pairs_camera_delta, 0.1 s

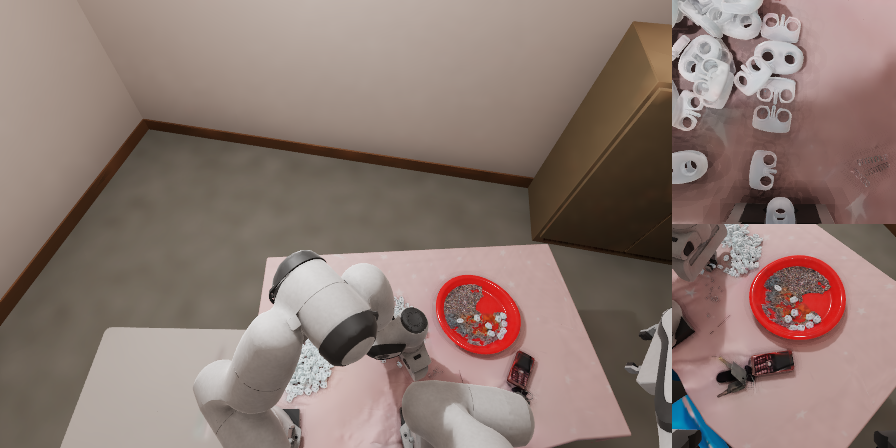R 657 275 802, -22 36 90, 66 -63 41, 78. L 202 401 1163, 2 57 82, 42 74 -52, 12. Camera 1199, -2 -57 -82

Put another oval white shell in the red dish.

R: position x=+0 y=+0 z=+0 | L: position x=+0 y=-15 z=-21 rotation rx=-0.1 ry=-2.1 rz=-3.0 grip=-3
